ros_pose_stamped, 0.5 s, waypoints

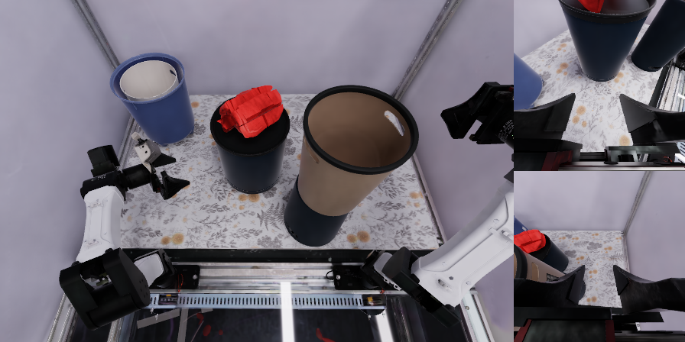R 232 -377 477, 96 7 -28, 6 -100 -4, 59. L 270 260 196, 54 -80 -27, -83 -56 2, 91. Camera -123 13 858, 51 2 -86, 1 -100 -2
right_pose: {position: {x: 0.2323, y: -0.3770, z: 0.4773}, orientation: {x: -0.801, y: -0.014, z: -0.598, w: 0.033}}
right_gripper: {position: 0.0590}
left_pose: {position: {x: 0.2701, y: 0.2605, z: 0.1961}, orientation: {x: 0.707, y: -0.367, z: 0.530, w: 0.290}}
left_gripper: {position: 0.0912}

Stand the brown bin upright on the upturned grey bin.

right_pose: {position: {x: 0.2331, y: -0.3758, z: 0.4794}, orientation: {x: -0.796, y: -0.023, z: -0.603, w: 0.031}}
right_gripper: {position: 0.0597}
left_gripper: {position: 0.0909}
